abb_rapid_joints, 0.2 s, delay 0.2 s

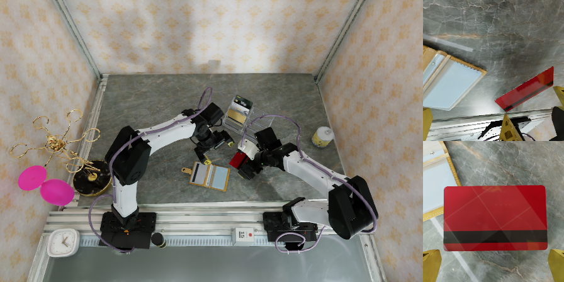R joints 27 70 36 -32 -12 -25, 219 -151 62, 26 38 -89, 82 -58 0, 84. L joints -41 109 83 -47 24 -76, 247 -41 92, -10 -46 -88, 50 -79 36, 92. Camera -189 15 960, 49 -2 -87, -1 -100 2
T_ROB_R: MoveAbsJ [27.0,69.6,36.2,-32.2,-12.2,-24.8], vmax, fine, tool0;
T_ROB_R: g_MoveTo 84.1;
T_ROB_L: MoveAbsJ [-40.8,109.1,82.7,-46.8,23.6,-75.8], vmax, fine, tool0;
T_ROB_L: g_MoveTo 91.9;

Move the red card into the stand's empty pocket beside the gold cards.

T_ROB_R: g_MoveTo 73.3;
T_ROB_L: MoveAbsJ [-38.8,122.4,96.7,-57.7,30.6,-91.9], vmax, fine, tool0;
T_ROB_L: g_MoveTo 92.8;
